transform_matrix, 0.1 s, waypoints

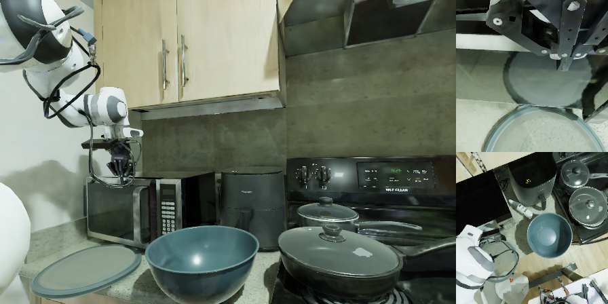R 621 382 264, 16 2 -99, 1 -100 -2, 0. Camera 0 -291 359, 93 38 2, 38 -93 -3
matrix: 0.987 0.010 0.162 0.621 0.007 -1.000 0.023 0.382 0.162 -0.021 -0.987 0.264; gripper: 0.000

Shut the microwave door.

matrix: 0.988 0.051 0.143 0.668 0.051 -0.999 0.007 0.378 0.143 0.000 -0.990 0.261
